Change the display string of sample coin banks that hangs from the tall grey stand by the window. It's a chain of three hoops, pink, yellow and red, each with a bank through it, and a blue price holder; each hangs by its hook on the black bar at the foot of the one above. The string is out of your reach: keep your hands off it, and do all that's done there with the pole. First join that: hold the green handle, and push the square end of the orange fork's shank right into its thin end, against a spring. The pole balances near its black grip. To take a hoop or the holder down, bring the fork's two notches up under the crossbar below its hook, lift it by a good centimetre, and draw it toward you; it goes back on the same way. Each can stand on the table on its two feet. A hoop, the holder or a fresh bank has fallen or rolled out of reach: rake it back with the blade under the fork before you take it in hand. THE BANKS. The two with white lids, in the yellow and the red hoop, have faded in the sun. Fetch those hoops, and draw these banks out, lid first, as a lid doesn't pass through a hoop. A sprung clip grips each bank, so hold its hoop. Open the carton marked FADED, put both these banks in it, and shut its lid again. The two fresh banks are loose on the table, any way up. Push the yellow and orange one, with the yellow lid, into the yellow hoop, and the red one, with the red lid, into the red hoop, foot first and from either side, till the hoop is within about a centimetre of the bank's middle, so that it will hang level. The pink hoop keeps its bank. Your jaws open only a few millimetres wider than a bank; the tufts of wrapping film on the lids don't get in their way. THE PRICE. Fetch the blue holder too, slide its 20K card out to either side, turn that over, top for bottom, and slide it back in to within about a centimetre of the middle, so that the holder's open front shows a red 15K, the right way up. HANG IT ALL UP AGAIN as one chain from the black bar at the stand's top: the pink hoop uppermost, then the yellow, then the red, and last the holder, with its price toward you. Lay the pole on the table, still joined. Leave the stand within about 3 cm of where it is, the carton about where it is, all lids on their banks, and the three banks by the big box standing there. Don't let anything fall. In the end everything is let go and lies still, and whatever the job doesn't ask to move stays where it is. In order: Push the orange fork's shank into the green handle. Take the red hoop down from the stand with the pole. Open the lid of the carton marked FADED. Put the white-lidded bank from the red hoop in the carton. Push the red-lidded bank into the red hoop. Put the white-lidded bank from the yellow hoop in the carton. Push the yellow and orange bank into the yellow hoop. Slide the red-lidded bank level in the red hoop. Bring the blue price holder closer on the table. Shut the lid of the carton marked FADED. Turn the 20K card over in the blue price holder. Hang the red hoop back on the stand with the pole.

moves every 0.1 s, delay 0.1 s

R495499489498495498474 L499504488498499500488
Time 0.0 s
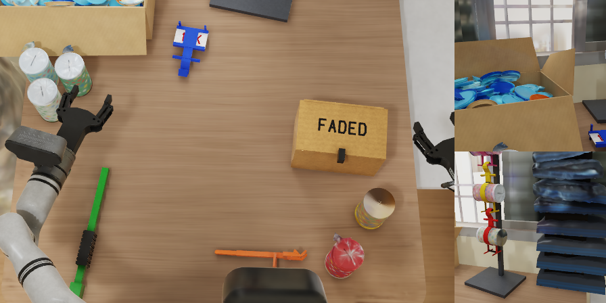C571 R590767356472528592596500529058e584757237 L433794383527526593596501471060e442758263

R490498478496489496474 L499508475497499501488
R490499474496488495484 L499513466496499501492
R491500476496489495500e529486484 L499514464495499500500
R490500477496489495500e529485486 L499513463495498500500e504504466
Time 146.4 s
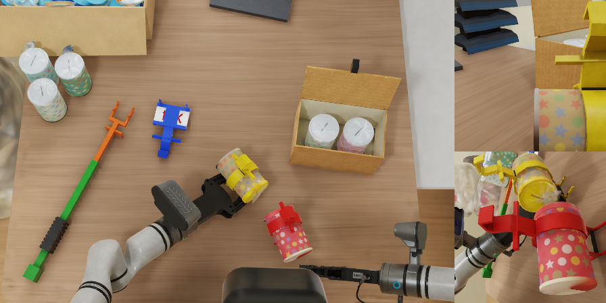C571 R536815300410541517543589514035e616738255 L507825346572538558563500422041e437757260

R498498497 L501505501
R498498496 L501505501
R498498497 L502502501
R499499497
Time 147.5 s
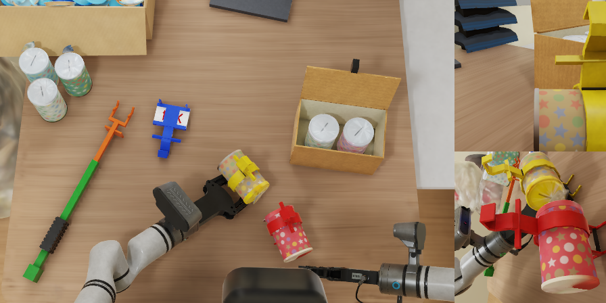C571 R535815299410540516542589515035e616738255 L508827346572538559563500423041e439758261

L500500500500500500511
hold
hold
hold
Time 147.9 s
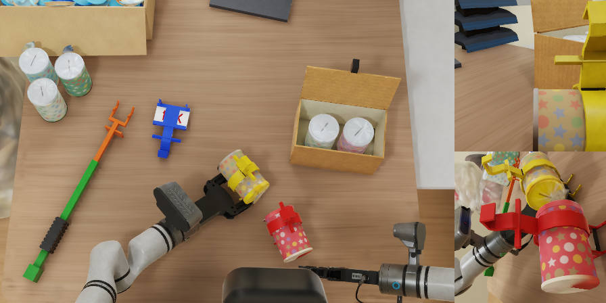C571 R535815299410540516542589515035e616738255 L508827346572537559563500423052e438757259

hold
L493497494
L486493489
L477492482
L472490479
L480496486
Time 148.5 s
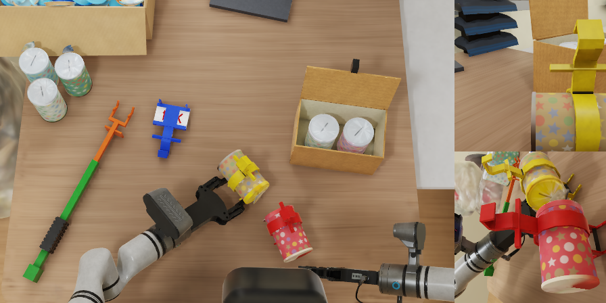C571 R535815299410540516542589515035e616738255 L500822340572537559563500423052e432756253

L494499480500504501500
L508495469500509500500
L507496468500510500500
L511499474500510500500
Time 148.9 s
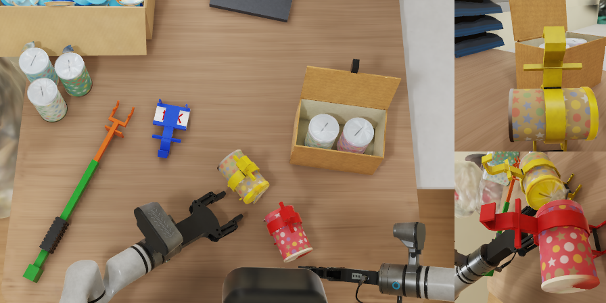C571 R535815299410540516542589515035e616738255 L502821330577537552556500417052e428755249

L517501477500511500500
L519500479500510500500
L514501484500508501500
L510500489500505500500
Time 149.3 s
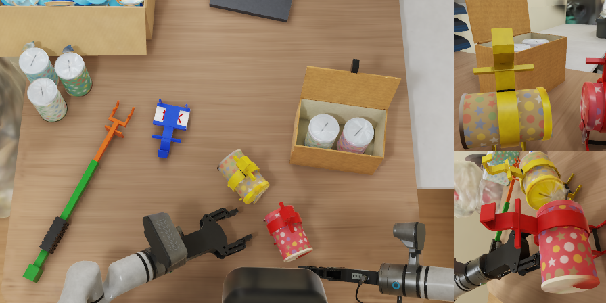C571 R535815299410540516542589515035e616738255 L509821321583537541544500410052e426754250

L509499493500504500500
L510500494500504500500
L510500495500504500500
L508500496500503500500
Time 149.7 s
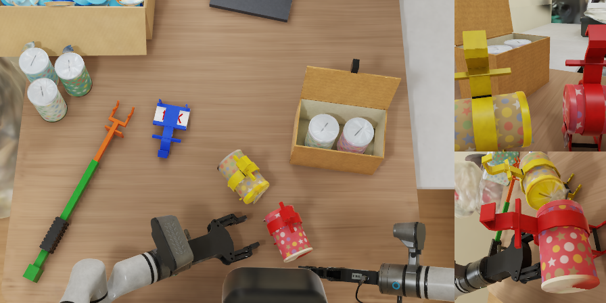C571 R535815299410540516542589515035e616738255 L512821319585537537539500408052e426754252

L508500495500503500500
L508500495500503500500
L508500495500503500500
L507500496
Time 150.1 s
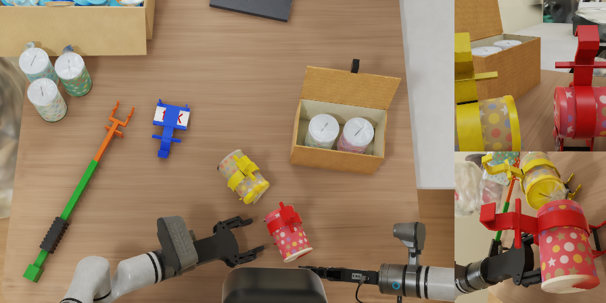C571 R535815299410540516542589515035e616738255 L514821318586538534536501407052e427754253

L504500498
L502500499
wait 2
L508503503
L515506505
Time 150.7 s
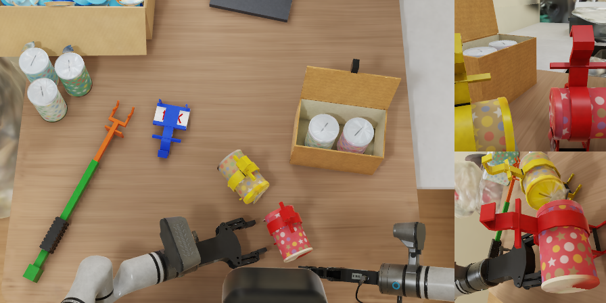C571 R535815299410540516542589515035e616738255 L515822317586538533536500407052e428754254

L519506507
L520506507
L520506508
L519506507
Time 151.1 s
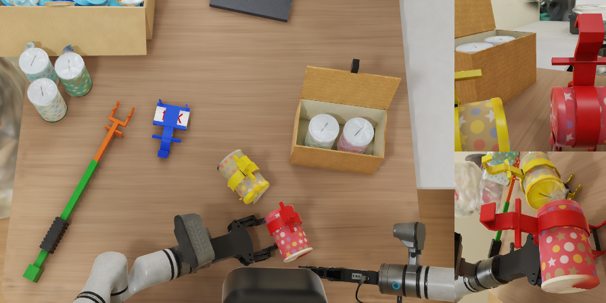C571 R535815299410540516542589515035e616738255 L522825320586538533536501407052e434756257

L517505506
L516503505
R499500502 L510500503500501499460e506500510
R498500505 L505499501500501499460e500499508
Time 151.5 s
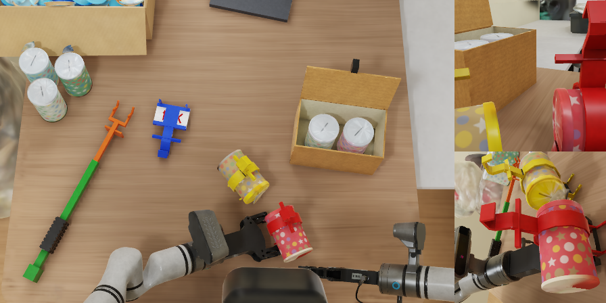C571 R535815299410540516542589515035e616738256 L528827322587537533535500406041e439757261

R498500508 L500500501499500500460
R498501509 L498500501499500500461
R497500509 L499500501500500500461
R497499508
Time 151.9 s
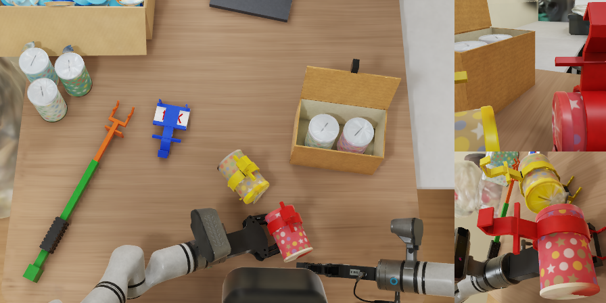C571 R534815302410540515542589515035e615739258 L528827322587537532535500406041e438757262

R497499509
R498500509
R498500510
R498500510
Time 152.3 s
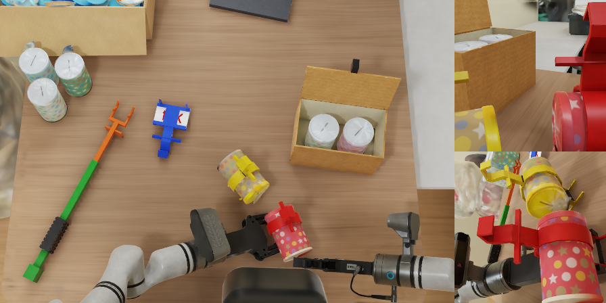C571 R533816304410540515543589515035e614739260 L528827322587537532535500406041e439757262

R498498507
R498498507
R498499508
R498499508 Le496498505
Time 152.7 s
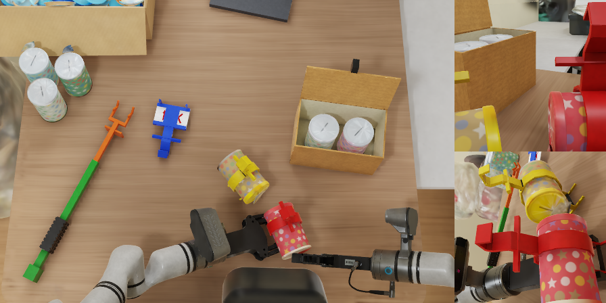C571 R532815306410540515542589515035e613740262 L528827322587537532535500406041e438757263

R498499508 Le495498505
R498499508 L497500502
R499499506
R500499504
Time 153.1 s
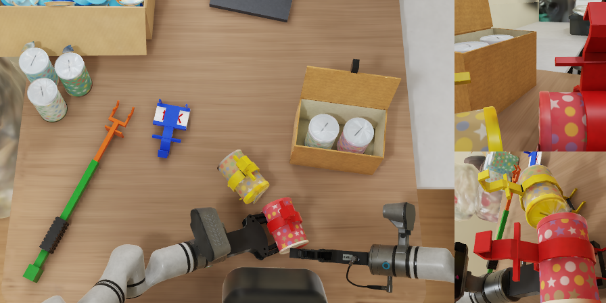C571 R531815308410540515542589515035e612740263 L528827322587537533535500406041e438757263

R500499503
R500499503
R500499503
R500499502
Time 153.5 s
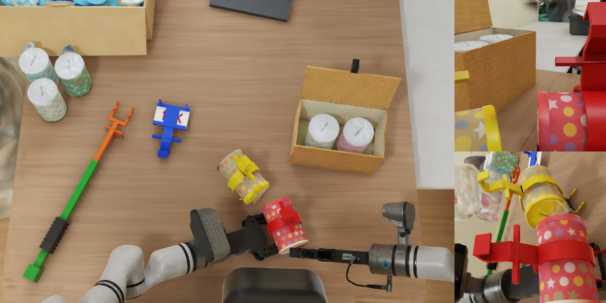C571 R531815308410540516542589515035e612740263 L528827322587537533535500406041e437756264

hold
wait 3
L500500500500500500514
L500500500500500500513
L500500500500500500511
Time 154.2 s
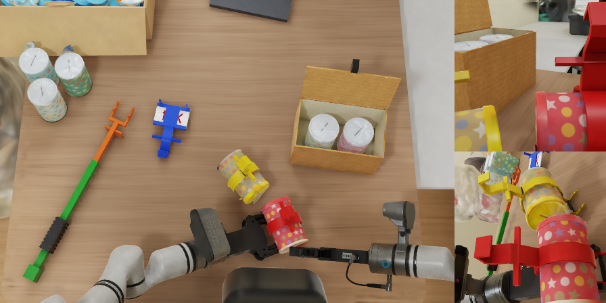C571 R531815308410540516542589515035e612740263 L528827322587537533535500406050e437756264

hold
hold
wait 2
R503499492 L492496496
R506498484 L483493493
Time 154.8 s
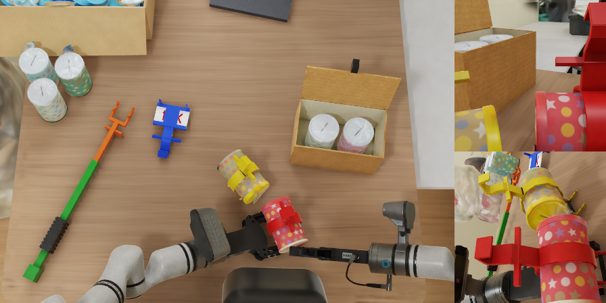C571 R531814308410540516542590515035e614739262 L528826321587537532535500406052e435756263

R514493488501501496466 L472492492
R518488496501503492466 L467491491
R524483507502505488479 L465494498500494501488
R528482512502505486500 L464497505499490501488
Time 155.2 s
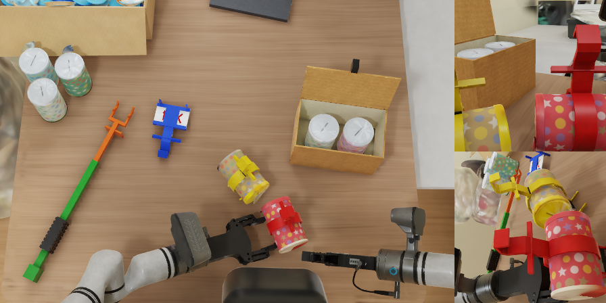C571 R536809306414546520549586514000e621731257 L516822319586537535537500407048e427754257

R525485512502504488500 L472498507499490501492
R522487516502504488500 L475500511499489501500
R519484521502504488500 L477500514499488501500
R520482527503504487500 L476501515499487501500
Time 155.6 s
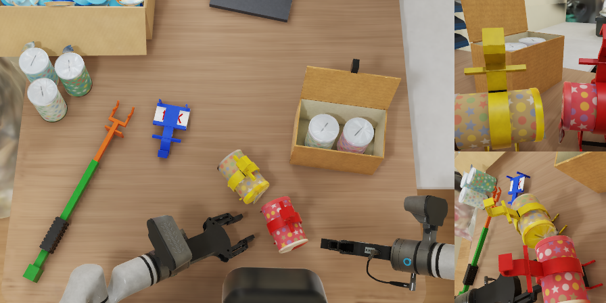C571 R544801313424559527563577511000e628716258 L506821324579538547551499414041e424752250

R518484528503503488500 L477500515500487500500
R515483531503503489500 L477501515499487500500
R513483532503503490500 L479499514499487500500
R508489520503501494500 L487499509500492500500
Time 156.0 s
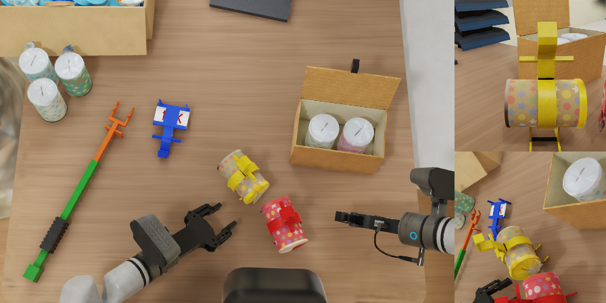C571 R550795324435569532574566508000e629702267 L496821330569539560566500425041e424752243

R506489521502501494500 L487500509499492500500
R506486525501502493500 L482500513499490500500
R507479536503501491500 L477500515499487500500
R505487522502501494500 L487500508500492500500
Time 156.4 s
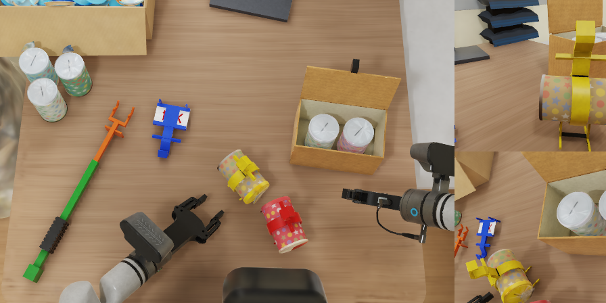C571 R553790334443574535580559505000e626691275 L489821335560540569575500434041e426753239

R503486523503501495500e491483513 L489499508500492499500
R505486525501502494500e487479516 L482499513500489500500
R505480534503500492500 L478499515499487500500
R502487522502500495500 L488499509499493499500
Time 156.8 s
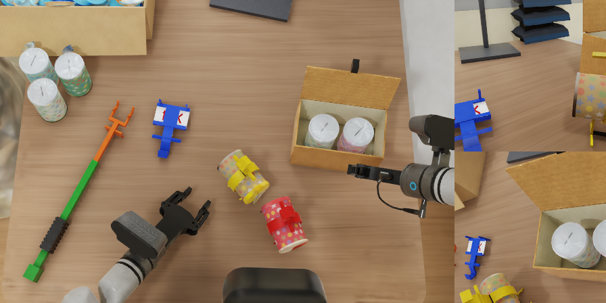C571 R555784344450578538585553503000e621682282 L483821339550541576583500445041e429754236

R501487521502500495500 L487500509500492499500
R504486525501502493500 L481500513500489500500
R502477535503502492500 L479501514499487500500
R499485522503500495500e491492506 L488499509499492500500
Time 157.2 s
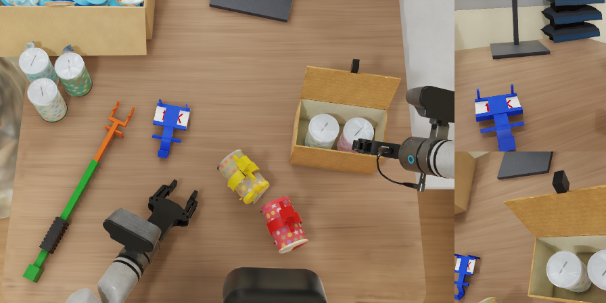C571 R557778354458581541589546500000e614675288 L475821344540541582590500456041e433755234

R501488520502499494500e491495506 L488499508499492500500
R505489523500501492500 L482499512500490500500
R501481533503502492500 L478500515500487500500
R498488520502500495500 L488501508499492499500
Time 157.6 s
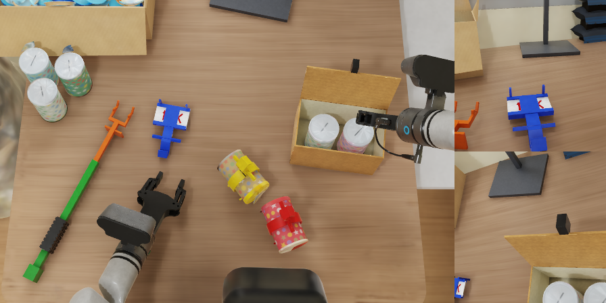C571 R558772365466583544592538498000e608671291 L468821349528542586595501469041e438756233

R501492519501500494500 L492500506499494499500
R503490526500503492500 L487499509500493500500
R500484534502502490500 L485499511500491500500
R498491519501500494500 L493500506500494500500
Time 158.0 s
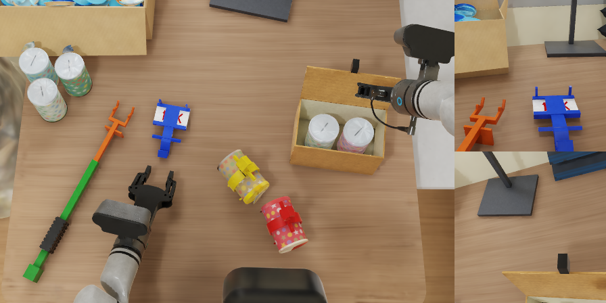C571 R559767376477585546596528496000e601671297 L463821352519542589598500479041e442757233

R498495519501501493500e488509512
R502497527501504489500e480513518
R500496532502503489500
R498500517501501493500
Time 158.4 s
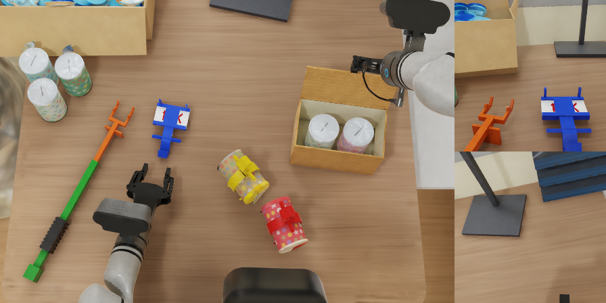C571 R560765386489587549598518491000e595673302 L463821353518542589598500480041e444758233

R498502514501501494500
R502505516500503492500e483516512
R499504516501502492500e483519512 Le495499501
R499507511500501494500 Le495499501
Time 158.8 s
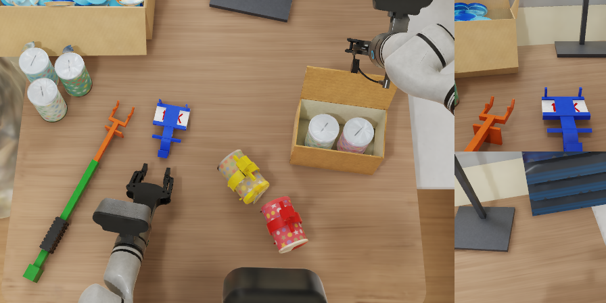C571 R560765393499586550599509488000e587678307 L463821353517542589598501480041e444758233

R503506508500502495500
R499502508500501496500
R499502504e497513504
R499502504500500498500e499514504
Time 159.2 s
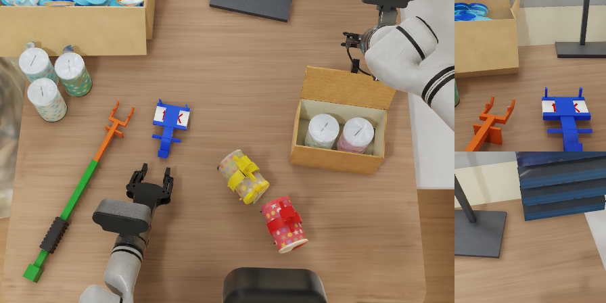C571 R559766396502586551599505487000e583681309 L463821353517542589598500481041e444758233

R504505504500501497500
R504505505500502496500
R500504506500501496500
R499502504
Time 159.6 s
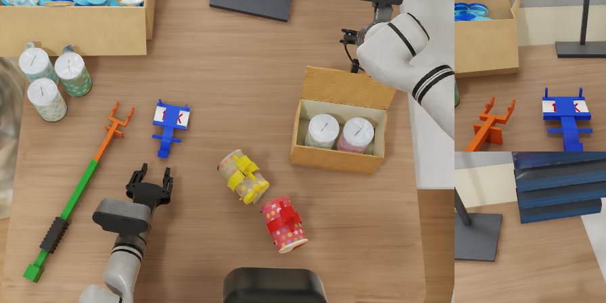C571 R560767398507586551599501484000e581685310 L463821353517542589598500481041e443757233

hold
Re502505500
Re503505500
R503502499
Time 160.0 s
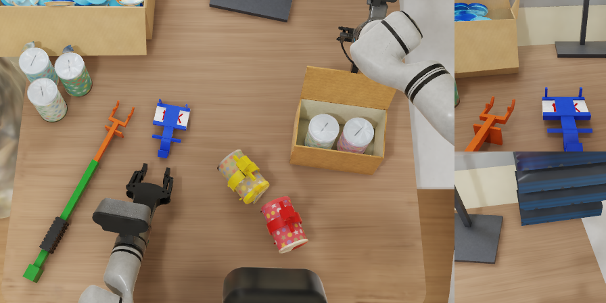C571 R560767399507586551599500485000e579686311 L463821353517542589598500481041e443757233

hold
hold
hold
hold
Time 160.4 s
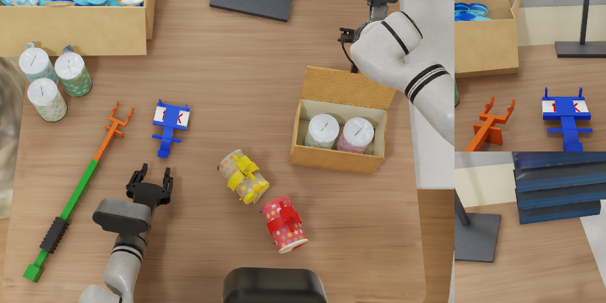C571 R560767399508586551599500485000e579687311 L463821353517542589598500481041e443757233

hold
hold
hold
R500504499 L502504508
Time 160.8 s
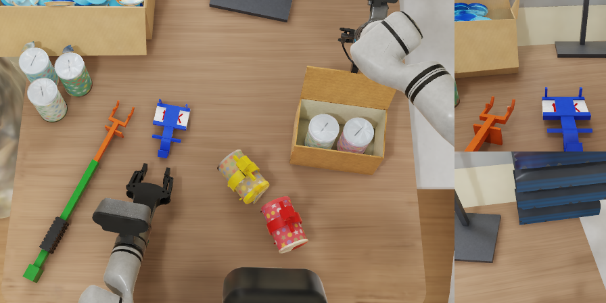C571 R560767399508586551599500485000e579687311 L463821353517542589598500481041e444758235

R499508499 L504509517
R499511498 L506507521
R500511498 L509504519
R500509499 L506502514
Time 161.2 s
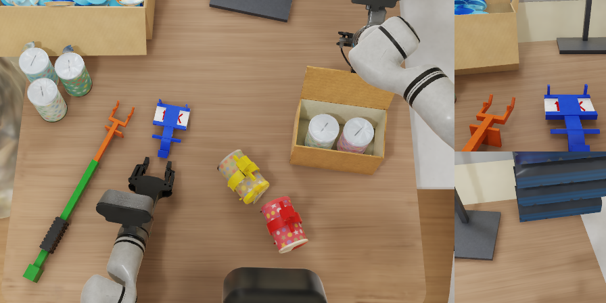C571 R560771398508586551599500485000e580688311 L464825359517543589598501481041e445759240

R500508499 L505502511
R499507499 L503502510
R501507499 L504502508
R500506500e503507500 L504500507
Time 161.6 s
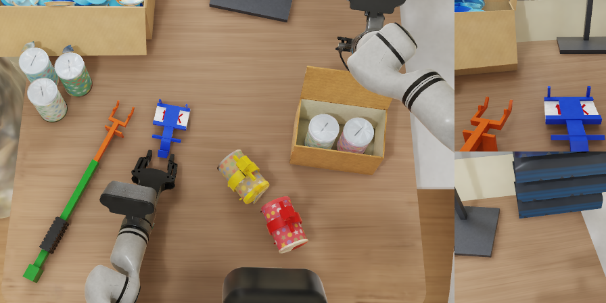C571 R560774397508586551599500485000e580690311 L465826363517543589598501481041e447760245

R500506499e503508500 L503501506e497500507
R500507498 L502501507e497500508
R500507498 L501502507
R499504500 L500501505
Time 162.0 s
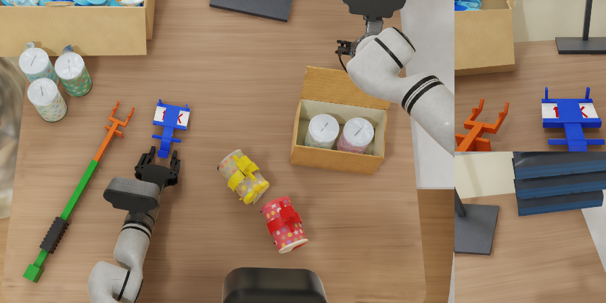C571 R560776397508586551599500485000e581692311 L465828365517543589598501481041e446760248

L502499503500500499460
L501498502500500499460
L500499501500500499473
L500499501500500500481
